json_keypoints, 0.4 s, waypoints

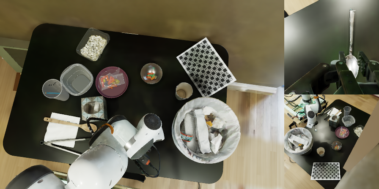R 311 -204 89, -31 14 -94, 41 91 0, 26. Camera 340 -230 1188, 21 5 -98, 20 -98 0
{"arm": {"points": [347.9, -220.5, 201.7, 301.2, -225.0, 88.9, 319.8, -183.5, 88.7]}}

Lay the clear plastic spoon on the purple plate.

{"arm": {"points": [331.9, -199.3, 124.5, 285.4, -204.0, 11.7, 304.1, -162.2, 11.5]}}
